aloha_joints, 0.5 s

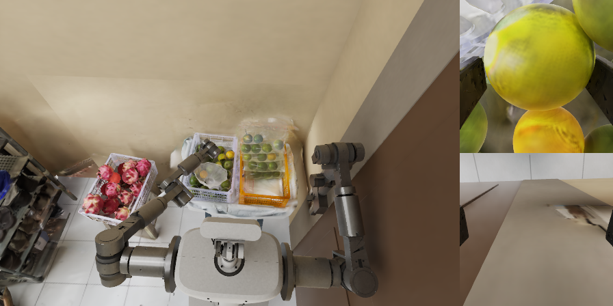R joints 23 98 -88 -101 0 -9 100, 417 -437 140, 4 -1 -100, 100 -3 4, 94. L joints -143 -108 129 -30 -8 88 -88, 656 241 51, 4 23 -97, 79 -60 -11, 67. Camera -172 -4 1447, 57 3 -82, 6 -100 1
[-2.492, -1.893, 2.253, -0.518, -0.145, 1.543, -1.541, 0.71, 0.396, 1.706, -1.530, -1.770, 0.001, -0.158, 1.741, 1.00]

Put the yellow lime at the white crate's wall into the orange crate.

[-2.520, -1.901, 2.318, -0.437, -0.212, 1.496, -1.579, 0.59, 0.396, 1.706, -1.530, -1.770, 0.001, -0.158, 1.741, 1.00]
